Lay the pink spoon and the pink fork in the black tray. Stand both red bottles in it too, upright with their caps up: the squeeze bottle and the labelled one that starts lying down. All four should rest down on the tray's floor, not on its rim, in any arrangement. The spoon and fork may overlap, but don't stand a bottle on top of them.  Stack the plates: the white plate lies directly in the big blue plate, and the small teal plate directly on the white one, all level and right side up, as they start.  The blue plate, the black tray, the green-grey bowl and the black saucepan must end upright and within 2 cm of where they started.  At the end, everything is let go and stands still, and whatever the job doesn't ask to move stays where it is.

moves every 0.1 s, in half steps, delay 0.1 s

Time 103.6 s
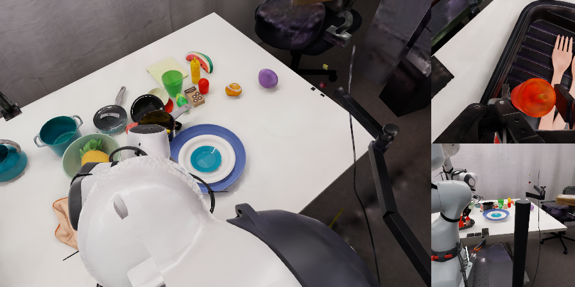C556 R457699295494587451401500511050e495559247

R503472512
R505452522
R509434530
R510416529
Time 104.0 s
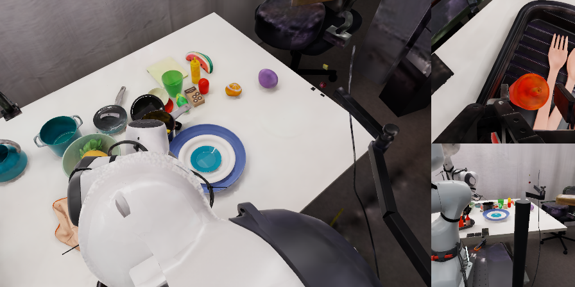C556 R457694298494587450401500510050e497558246

R510402526
R509396517500504500520
R508394512500504500520
R509394507500502500517
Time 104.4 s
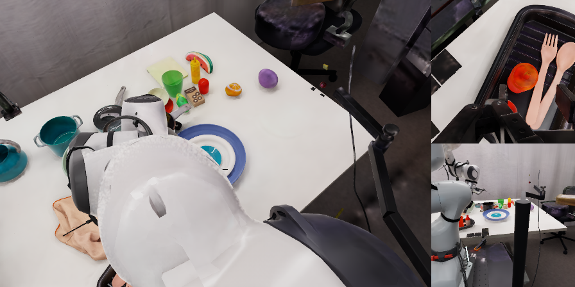C556 R457682302494587450401499511061e502556245

R509396507500502497509
R510426503
R508456499
R509482495
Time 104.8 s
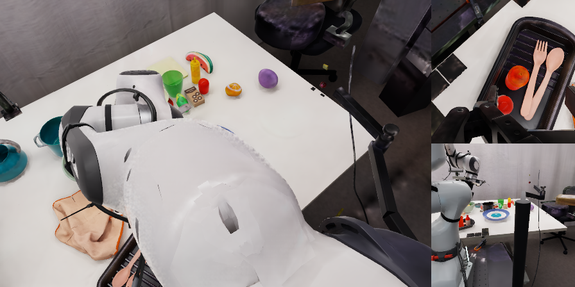C556 R457670304493587450401498511070e508554243

R511494493
R511496493
R511496493
R508496493
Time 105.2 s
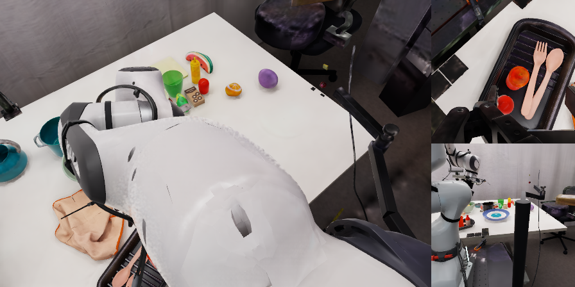C556 R458670304494586450401500511070e509554243

R504496495
R501496496
R499496494
R499498494
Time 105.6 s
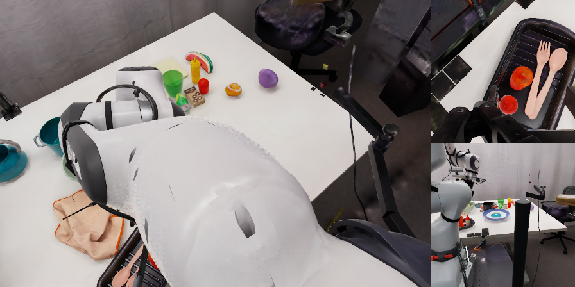C556 R458669304495587450401501512070e509554242

R498500496
R500502497
hold
hold
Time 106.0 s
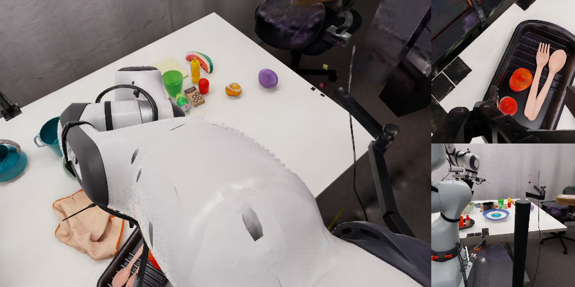C556 R458669303495586450401501512070e510554242

hold
hold
hold
hold
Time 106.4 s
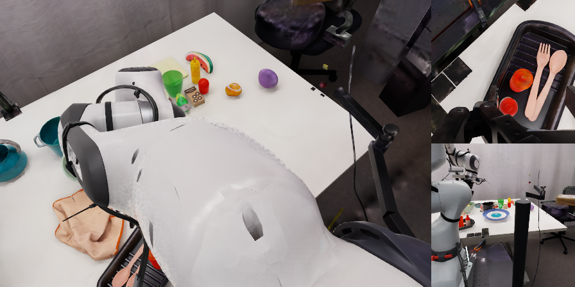C556 R458669303495586450401501512070e510554242

hold
hold
hold
hold
